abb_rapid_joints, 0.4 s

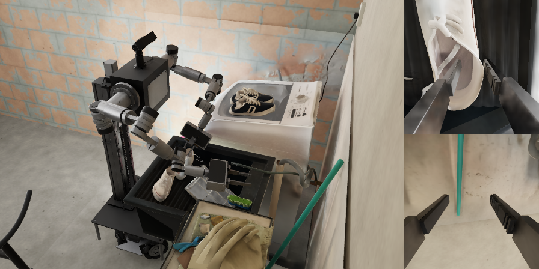R joints 10 68 -56 -91 -22 57 -32, 665 -336 211, 96 24 -12, -24 97 -3, 56. L joints 10 97 7 -77 -110 69 11, 238 -22 9, -41 -28 -87, -91 3 42, 31. Camera 870 -1474 1223, -28 78 -56, 94 34 0
T_ROB_R: MoveAbsJ [9.6,68.0,-55.8,-90.6,-22.1,57.4,-32.3], vmax, fine, tool0;
T_ROB_R: g_MoveTo 55.9;
T_ROB_L: MoveAbsJ [9.6,96.7,7.3,-77.1,-109.7,69.0,10.5], vmax, fine, tool0;
T_ROB_L: g_MoveTo 31.2;

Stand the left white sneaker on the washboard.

T_ROB_R: g_MoveTo 56.4;
T_ROB_L: MoveAbsJ [7.7,96.3,5.9,-76.9,-111.2,70.9,10.7], vmax, fine, tool0;
T_ROB_L: g_MoveTo 32.1;
